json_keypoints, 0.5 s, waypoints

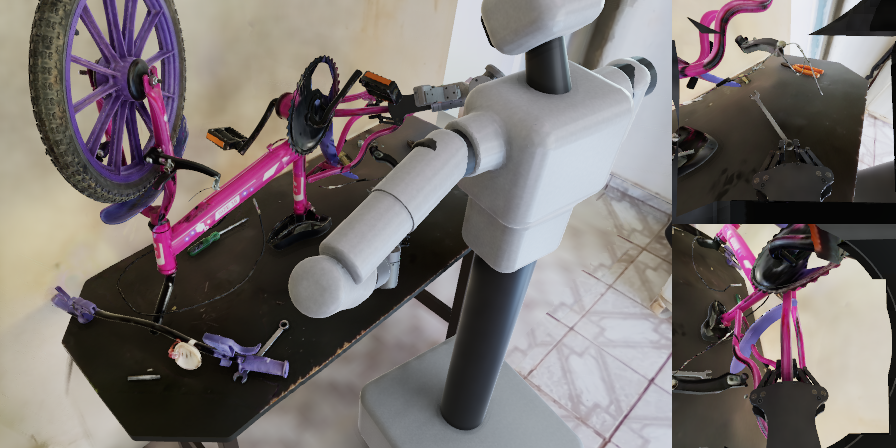R 400 85 288, 56 79 -25, 57 -14 81, 18. L 221 136 66, 67 -60 -44, -67 -74 0, 17. Camera -570 784 1012, 63 -39 -67, -52 -85 0
{"right": {"points": [333.6, -10.2, 318.8, 389.5, 87.6, 273.1, 411.2, 82.1, 303.9]}, "left": {"points": [141.6, 208.8, 118.7, 209.2, 122.8, 65.9, 233.8, 149.9, 66.1]}}

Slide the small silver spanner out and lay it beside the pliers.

{"right": {"points": [334.3, -13.7, 318.7, 395.0, 85.4, 286.9, 405.8, 82.1, 303.5]}, "left": {"points": [141.6, 208.8, 118.7, 214.7, 128.8, 66.1, 228.2, 143.6, 66.1]}}
